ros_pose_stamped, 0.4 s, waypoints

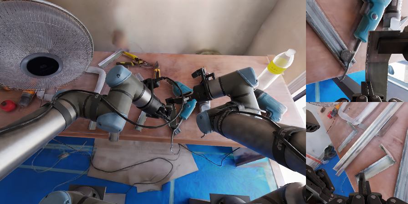R 424 -51 174, 0 83 -56, 67 -41 -61, 3. L 354 -36 152, -3 -56 -83, 0 -83 56, 1. Camera 73 -3 764, 50 5 -86, 6 -100 -3
right_pose: {position: {x: 0.4238, y: -0.0505, z: 0.1739}, orientation: {x: -0.823, y: -0.318, z: -0.171, w: 0.439}}
right_gripper: {position: 0.0025}
left_pose: {position: {x: 0.3544, y: -0.0363, z: 0.1519}, orientation: {x: 0.956, y: -0.004, z: -0.012, w: 0.293}}
left_gripper: {position: 0.0014}

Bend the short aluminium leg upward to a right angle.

right_pose: {position: {x: 0.4127, y: -0.0466, z: 0.1799}, orientation: {x: -0.757, y: -0.456, z: -0.240, w: 0.402}}
right_gripper: {position: 0.0000}
left_pose: {position: {x: 0.3544, y: -0.0363, z: 0.1520}, orientation: {x: 0.956, y: -0.004, z: -0.012, w: 0.293}}
left_gripper: {position: 0.0000}
